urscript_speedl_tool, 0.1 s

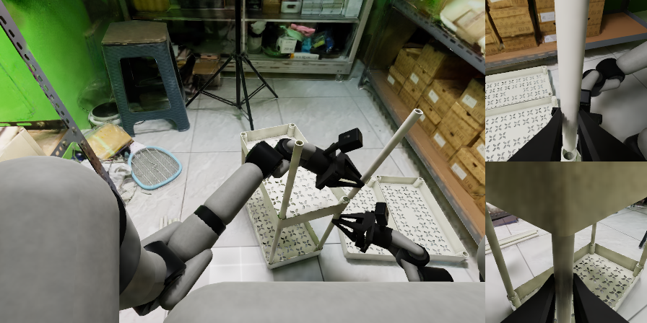R 272 602 357, -88 8 47, 47 0 88, 14. L 272 430 356, 90 35 -26, -29 2 -96, 13. Base. Camera 827, 0 72 70, 100 -1 0

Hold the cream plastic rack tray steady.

speedl(in_tool([0.000, 0.000, 0.000, 0.00, 0.00, 0.00]), a=5) # right
rq_move(255) # right
speedl(in_tool([0.000, 0.000, 0.000, 0.00, 0.00, 0.00]), a=5) # left
rq_move(255) # left
set_base([0.000, 0.000, 0.00])
